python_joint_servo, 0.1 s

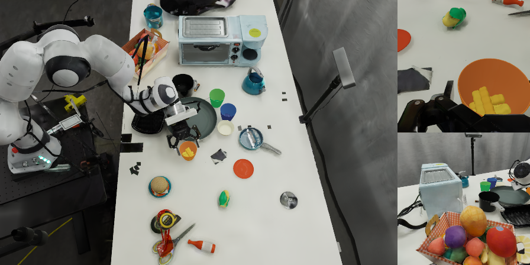R joints 2 45 -8 -106 -77 123 -34, 594 -238 62, 4 -87 -50, -100 -5 1, 88. Camera 447 -711 1207, 17 42 -89, 93 -36 1
arm.servo_j([0.039, 0.786, -0.139, -1.847, -1.335, 2.151, -0.597])
arm.gripper.move(0.088)

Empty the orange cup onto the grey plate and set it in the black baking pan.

arm.servo_j([0.030, 0.788, -0.133, -1.846, -1.333, 2.156, -0.581])
